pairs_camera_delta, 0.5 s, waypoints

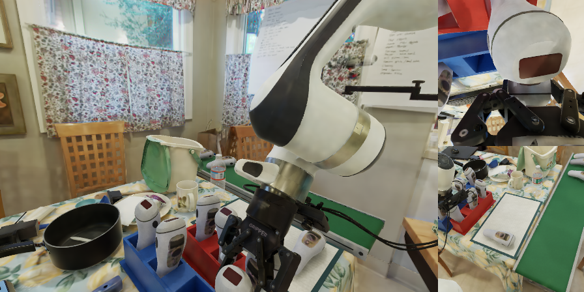R 28 232 340, -45 88 -16, 60 16 -79, 68. Camera 471, 4 -96 -27

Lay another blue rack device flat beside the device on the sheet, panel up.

position x=-3 y=+4 z=+1 rotation rx=+0.4 ry=+0.0 rz=-0.4 grip=-40
